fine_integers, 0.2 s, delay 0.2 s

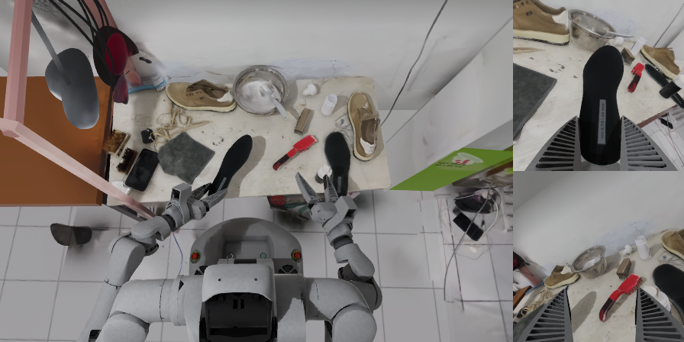R 356 -225 214, 90 24 -37, 6 -90 -44, 101. L 349 101 89, 58 -54 -61, -39 -84 38, 62. Camera 44 -24 1302, 29 -2 -96, -1 -100 1
35568,-22545,21375,-22922,2587,-14503,10072,34944,10117,8871,24073,-3070,9719,6223

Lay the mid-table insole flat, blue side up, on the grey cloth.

37493,-18883,20834,-19495,4709,-11142,10141,34557,5916,12350,20763,783,8169,3033
